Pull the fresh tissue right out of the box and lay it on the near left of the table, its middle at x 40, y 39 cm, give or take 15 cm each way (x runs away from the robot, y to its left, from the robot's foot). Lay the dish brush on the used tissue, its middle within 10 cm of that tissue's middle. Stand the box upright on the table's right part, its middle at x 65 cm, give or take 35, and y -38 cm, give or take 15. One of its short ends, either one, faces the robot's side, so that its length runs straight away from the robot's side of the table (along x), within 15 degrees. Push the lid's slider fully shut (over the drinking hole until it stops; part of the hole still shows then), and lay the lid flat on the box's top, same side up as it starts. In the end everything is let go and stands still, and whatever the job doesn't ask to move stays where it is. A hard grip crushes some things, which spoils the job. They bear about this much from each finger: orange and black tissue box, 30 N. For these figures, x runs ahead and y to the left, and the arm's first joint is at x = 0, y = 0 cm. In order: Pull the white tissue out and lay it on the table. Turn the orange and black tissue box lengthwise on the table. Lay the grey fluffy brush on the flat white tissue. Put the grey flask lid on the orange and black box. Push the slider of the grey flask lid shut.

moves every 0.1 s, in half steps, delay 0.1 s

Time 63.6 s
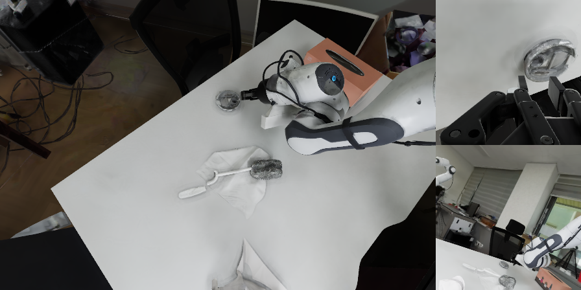C563 R525663378461578549409476467031e609553277

R503500497
R503500497
R504500495
R503500497
R501500496
R501498496
R501498498
hold
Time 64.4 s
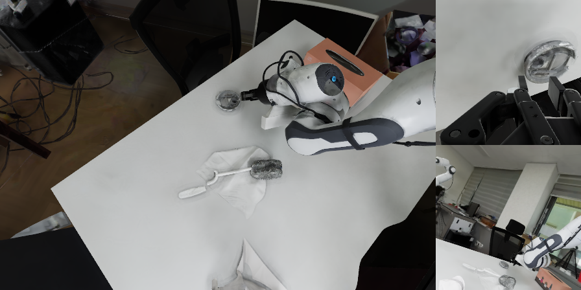C563 R525663377462579548409476467031e609553277

hold
hold
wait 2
R494524513499502498500
R486546527496504499500
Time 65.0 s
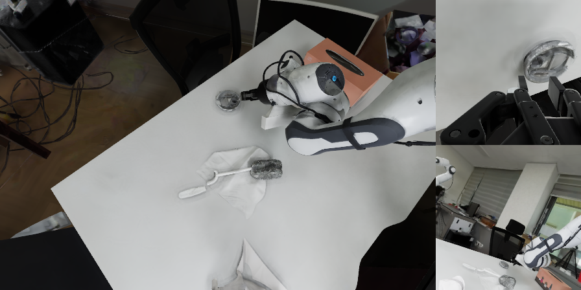C563 R526663377462579548409476467031e608553277

R476558539
R465566548
R462568549502502507500
R463564552502502507500
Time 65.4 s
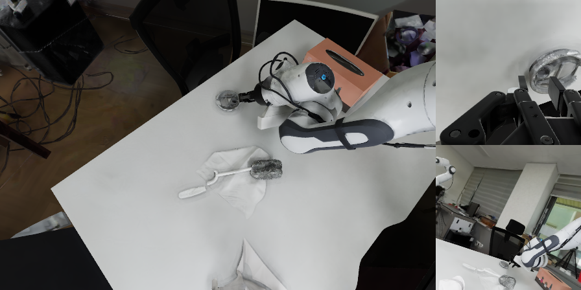C563 R524669379465582546407478469031e608559277

R470552549504502507500
R477540547504502507500
R485526542506502508500
R493516536506502508500
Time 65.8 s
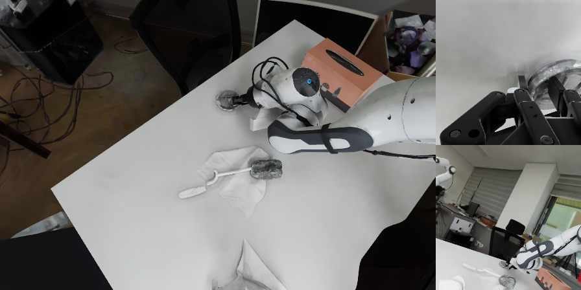C563 R520676382465582545408478469031e608571277

R497510530504502507489
R501508525502502507489
R502508521502504507493
R505508518503504505500
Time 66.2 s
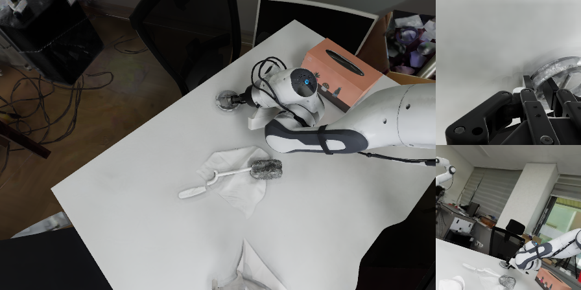C563 R519677384464581546408477468020e608577276

R504506516
R505506512
R503506509
R504506507
